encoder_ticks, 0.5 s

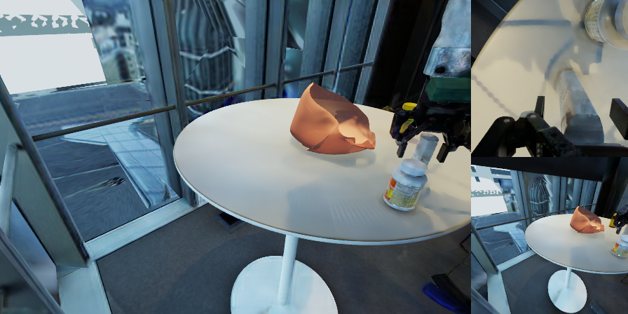R joints -11 1 10 -150 -1 148 52, 430 -8 71, -1 0 -100, 79 61 0, 70. Camera 275 557 328, 74 -45 -50, -53 -85 -3
1919,2057,2164,345,2039,3734,2642,70

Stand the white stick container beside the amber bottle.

1917,2070,2162,346,2031,3751,2649,6
